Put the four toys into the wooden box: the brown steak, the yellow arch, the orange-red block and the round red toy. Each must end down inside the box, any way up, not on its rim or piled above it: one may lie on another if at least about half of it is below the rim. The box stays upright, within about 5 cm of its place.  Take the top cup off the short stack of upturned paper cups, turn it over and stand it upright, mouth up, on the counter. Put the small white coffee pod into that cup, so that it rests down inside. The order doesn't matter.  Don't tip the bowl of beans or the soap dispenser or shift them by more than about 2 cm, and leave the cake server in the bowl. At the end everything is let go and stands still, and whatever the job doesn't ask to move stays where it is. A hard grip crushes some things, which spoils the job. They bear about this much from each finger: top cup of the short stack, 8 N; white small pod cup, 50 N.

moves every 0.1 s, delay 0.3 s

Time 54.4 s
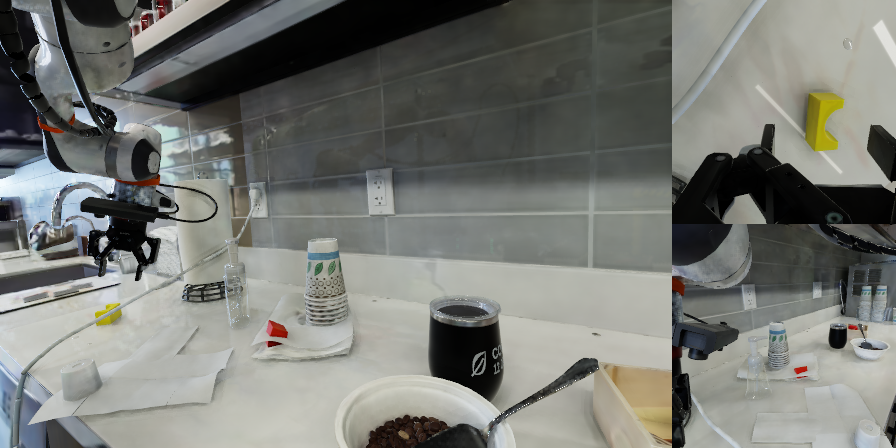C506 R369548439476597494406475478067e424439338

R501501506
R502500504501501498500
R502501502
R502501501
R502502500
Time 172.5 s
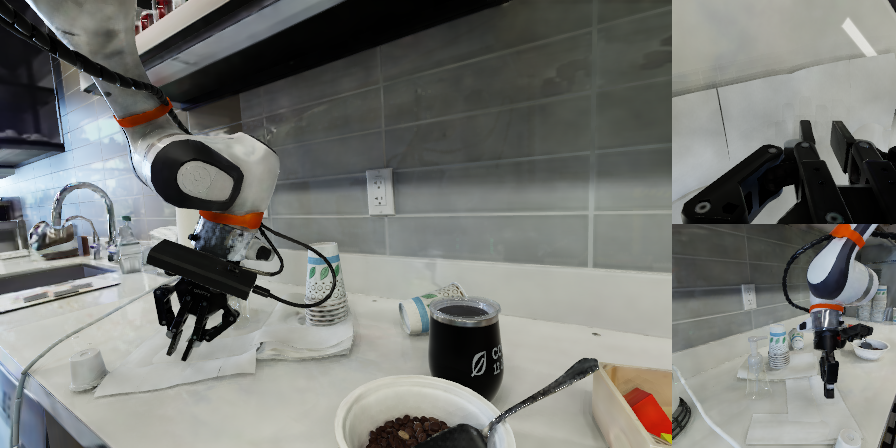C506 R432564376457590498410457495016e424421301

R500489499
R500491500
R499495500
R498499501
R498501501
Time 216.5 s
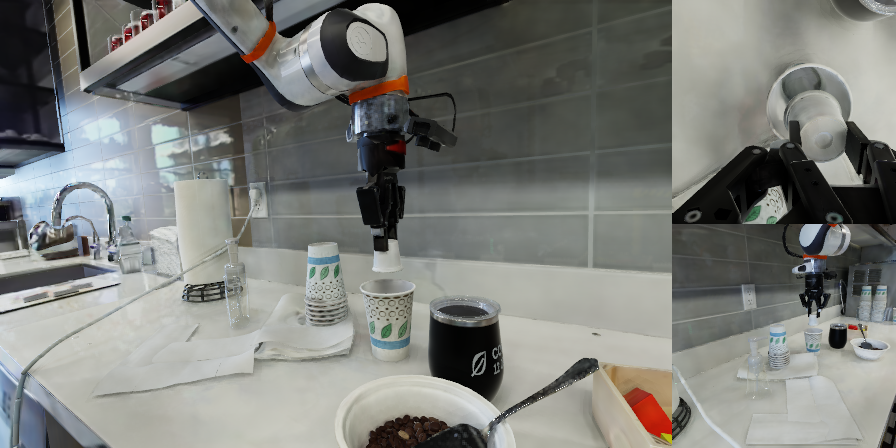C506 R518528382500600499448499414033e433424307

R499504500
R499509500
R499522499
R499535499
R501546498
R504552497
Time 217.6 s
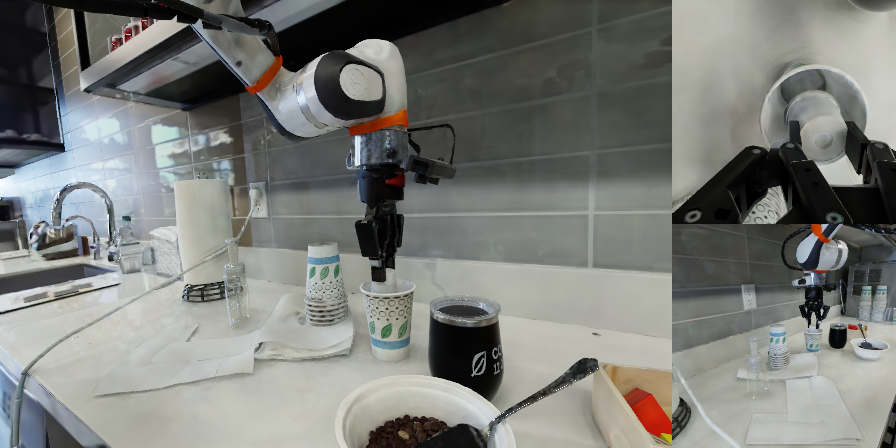C506 R516540382498600500448499414033e431426314

R503522499
R502521498
R502520498
R502515498
R502512499
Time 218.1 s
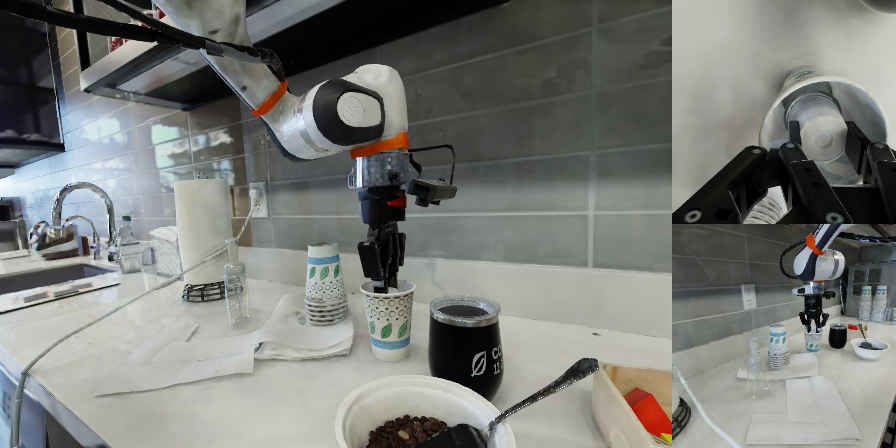C506 R517549382499600499448498414033e431429321

R501509499
R501507499
R501506499
R501506499
R500506498
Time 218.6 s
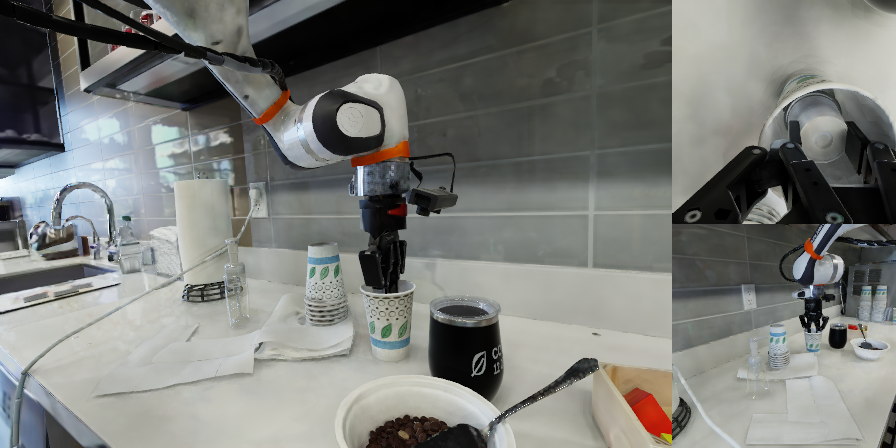C506 R517551382499600498448498414033e431430323

R499504499
R499501499
R498499501
R498498501
R498498501
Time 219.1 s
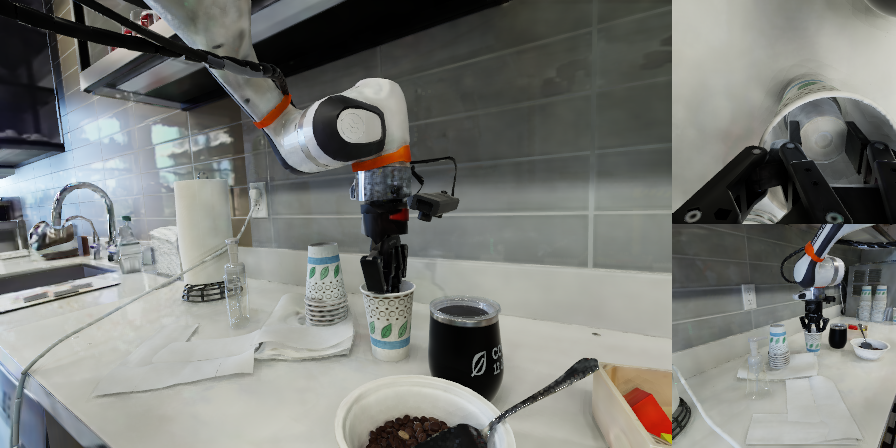C506 R518553382500600499448499414033e432430323

R498498500
R498499500
hold
hold
hold
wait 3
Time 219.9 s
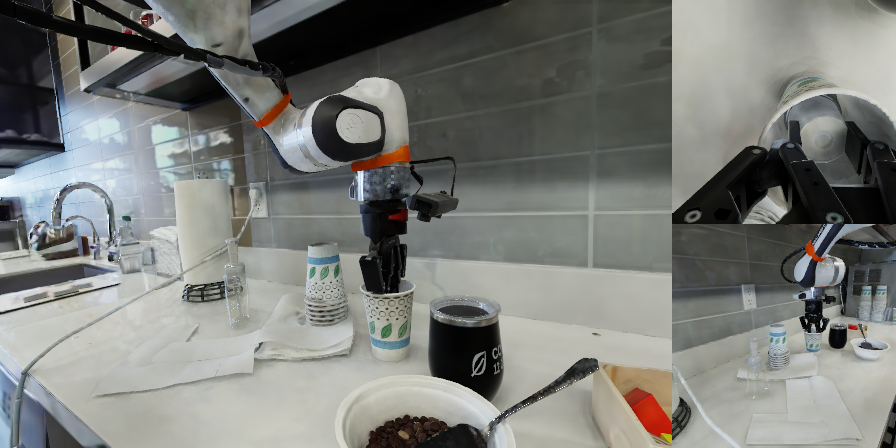C506 R517553382500600500448500414033e432430323

hold
R501500500500500500514
R501500500500500500507
R501500500500500500507
hold
hold
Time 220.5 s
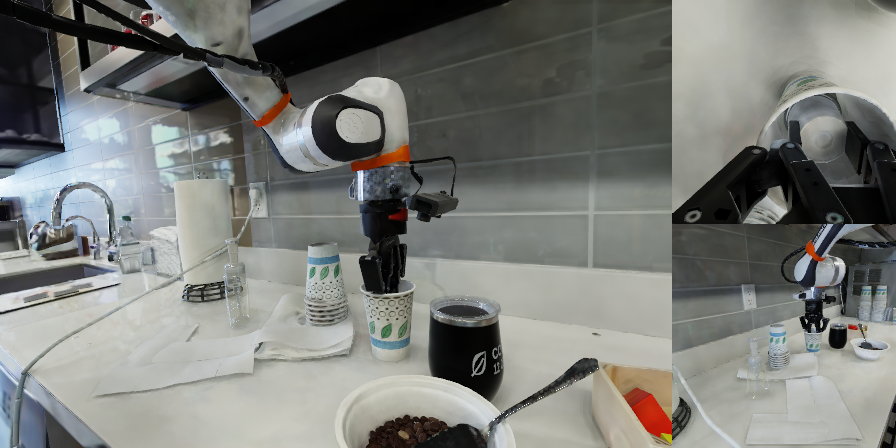C506 R517553382499600500448500414033e432430322

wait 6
R500497500
R500494500
R500485500
R500476500
R500462499
R499451497
R498447497
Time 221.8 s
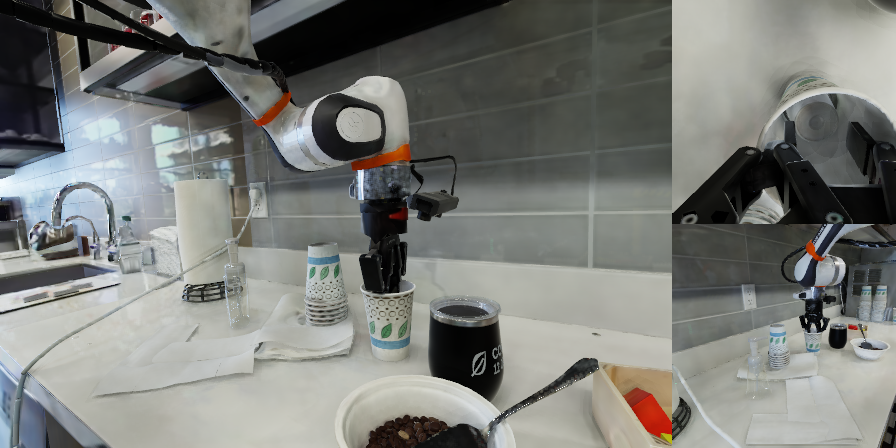C506 R517553382500600500448500414039e432430322

R496448497
R496456496497502500500
R496463495497502500500
R497473494496502500500
R498481494496502499500
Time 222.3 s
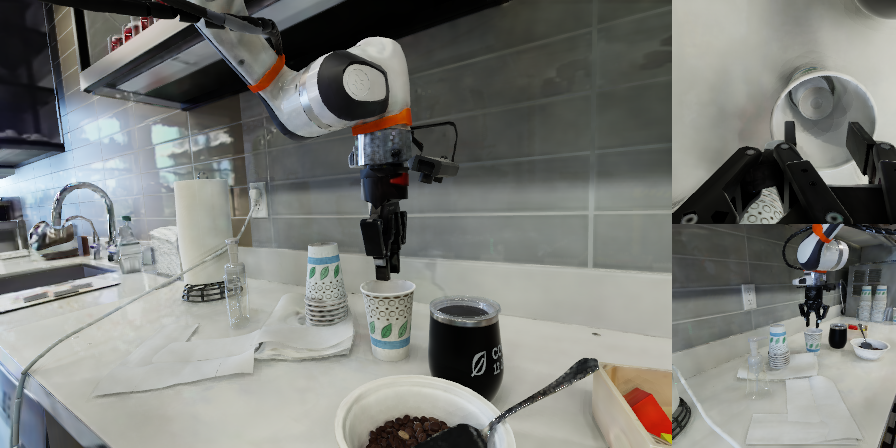C506 R518538383500600503450502414039e433426313

R499487494496503499500
R499492494496503499500
R499494494496502499500
R499494494496502499500
R499494494496502499500
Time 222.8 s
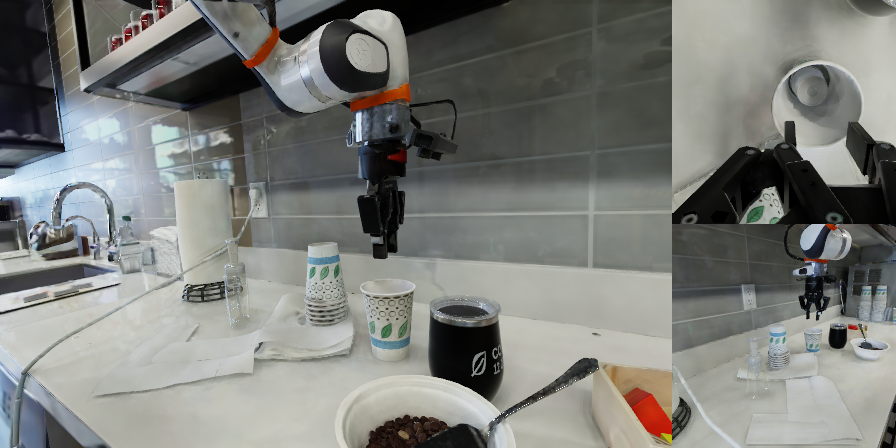C506 R518531383499600504450503414039e434424307

R499494496497502499500
R500495498
R500497499
hold
hold
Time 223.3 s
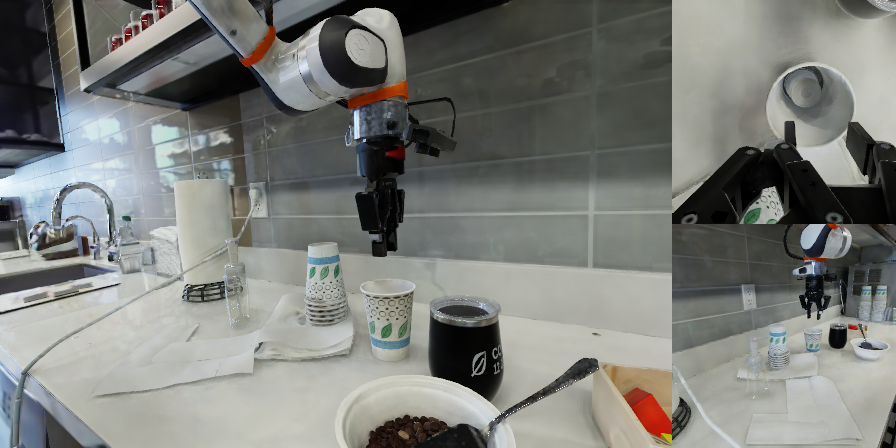C506 R517530382500600501448501414039e433423306

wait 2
R496502501500498500500
R492503501500496500500
R480507502500491500500
R468511502500487501500
R451518502501484501520
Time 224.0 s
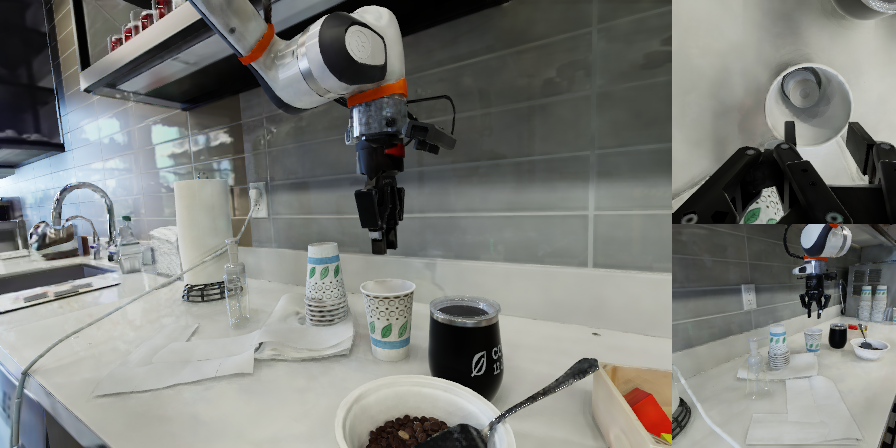C506 R517529382500600500448500414039e433423305

R439522503502482502520
R430525504504483501517
R424527505505484501508
R421528504506486501500
R420528504506488501500
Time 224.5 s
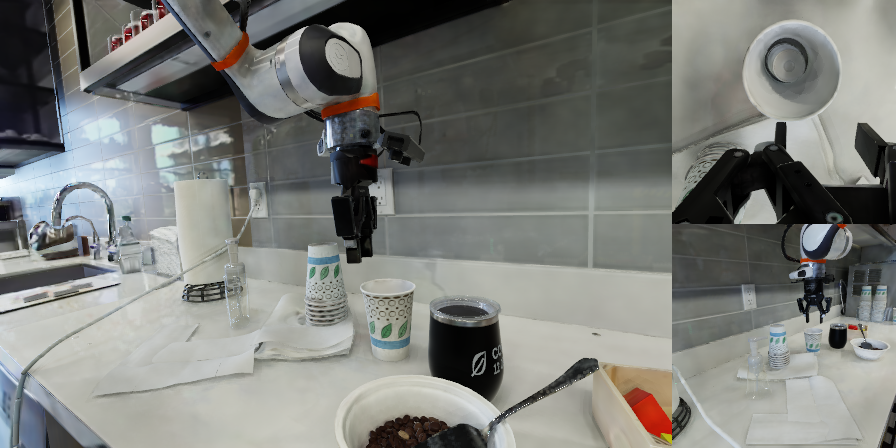C506 R505533382501600495462496407055e433422300

R422529503505490501500
R423529503505491501500
R425532502504490501500
R427535502504490501500
R433539502504488501500
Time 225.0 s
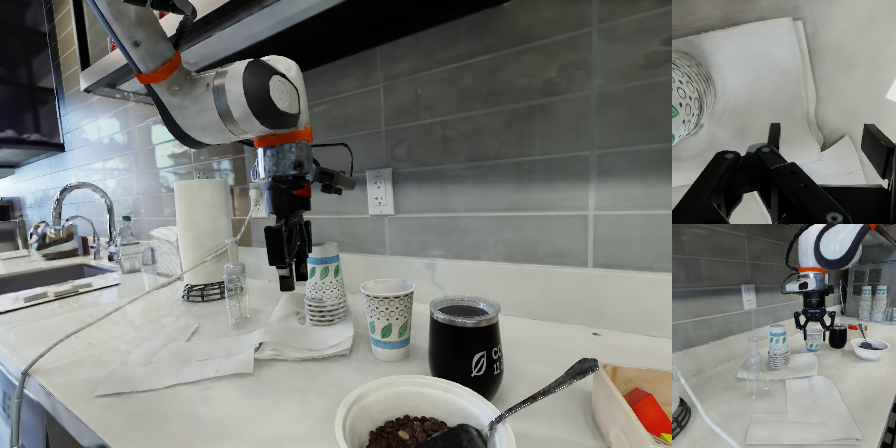C506 R477543383501600496478496402060e435421290

R439543502503487500500
R451544502503488500500
R461545502502490500500
R477543502501494500500
R490540502501496500500
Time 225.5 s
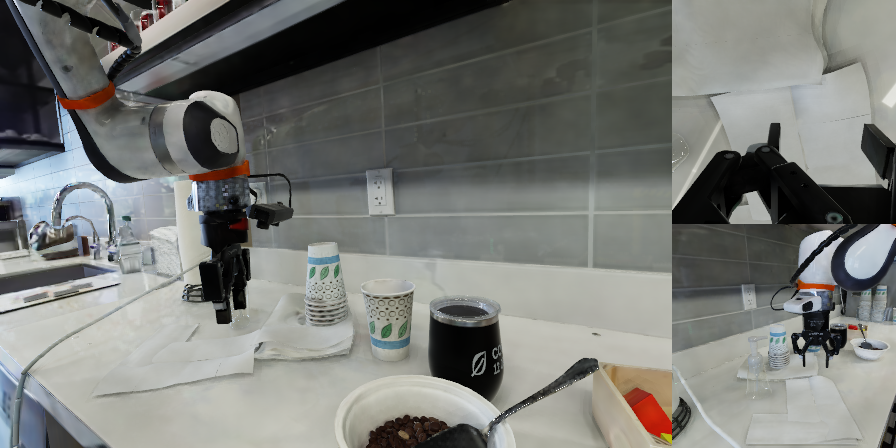C506 R451555384500600498494498400060e433421291

R500534502
R504529502
R505524502
R504520502
R502516500
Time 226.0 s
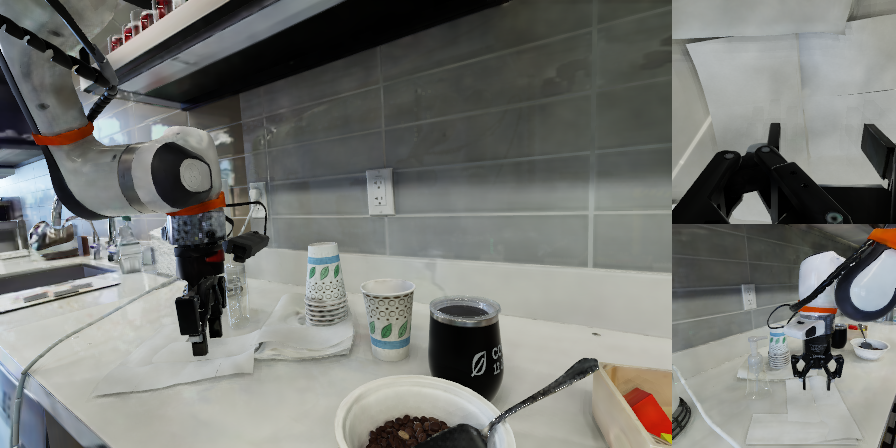C506 R442566384500600499501499400060e427421300

R501512498
R497509494
R493508489502501500500
R490507484
R487505480
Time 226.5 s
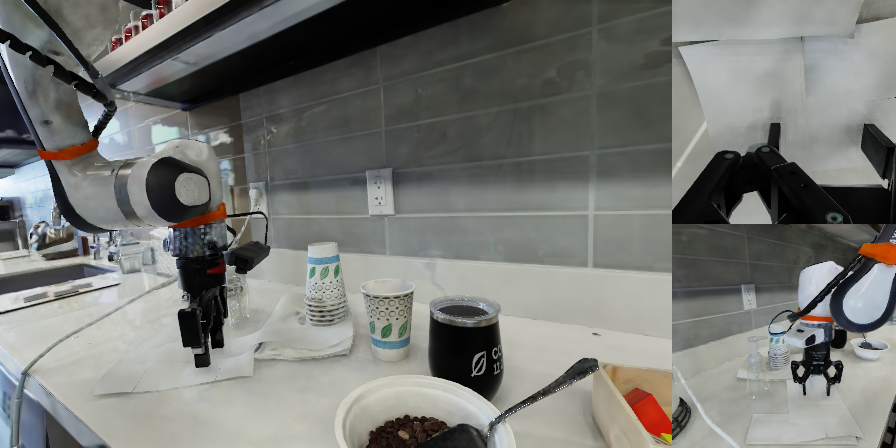C506 R442571384500600498501498400060e424422305

R484503478503502501500
R482503474502502502500
R481503473502503502500
R482503474502503502500
R484503476503502502500
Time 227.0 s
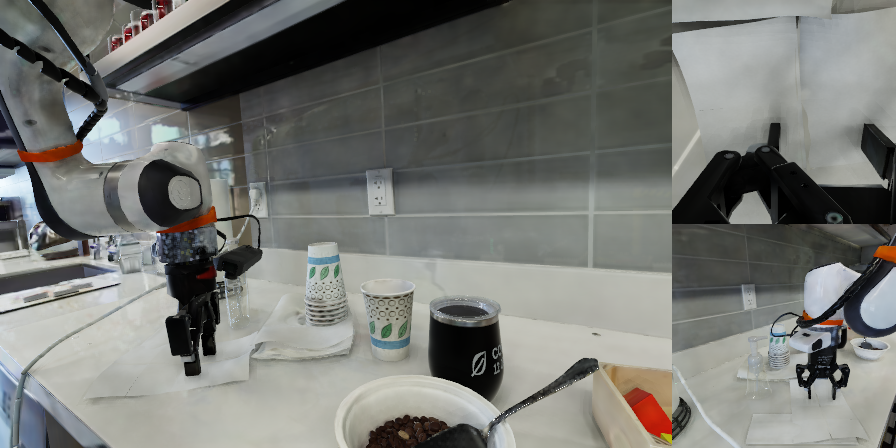C506 R439572379502600498501498400060e425422303

R487503478503502502500
R491502482503502501500
R493502485502502501500
R496502489
R499503493
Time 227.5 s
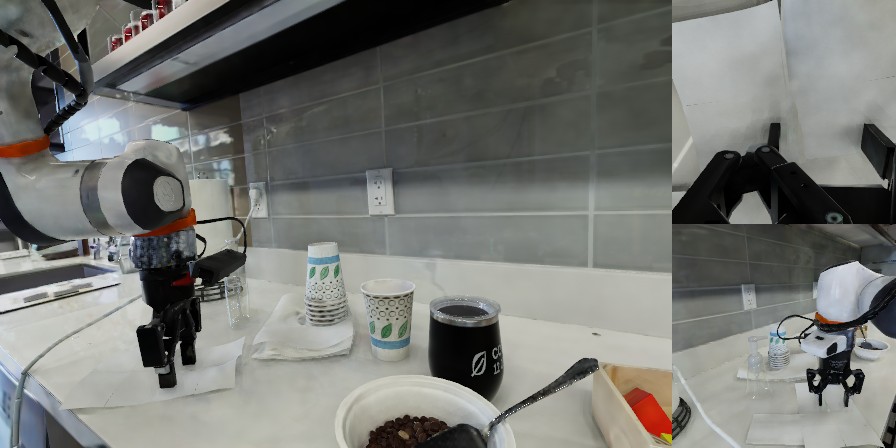C506 R433572372501600498499498400060e429421296

R501503495
R501503496
R502503496
R502503496
R501502496
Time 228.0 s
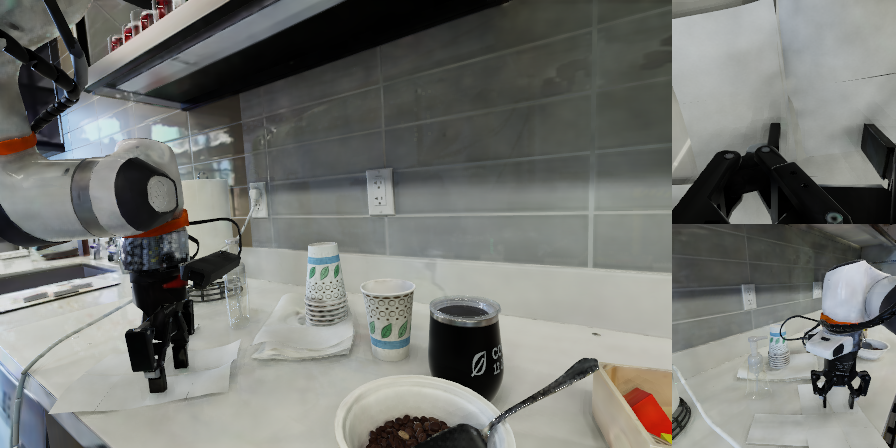C506 R432572370501600498499498400060e430421294

R501502496
R501502496
R501502497
R500502498
R500502498
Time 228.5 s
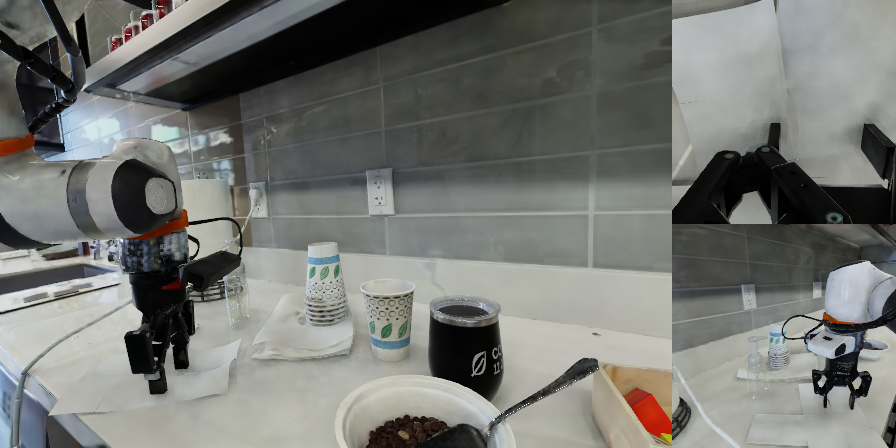C506 R432572370500600500498500400060e430420293

R500502498
R500502498
R500502499
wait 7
R500496499
R500491499
R500484499
R500477499
R502475501
R504473505
R509475511502502501500
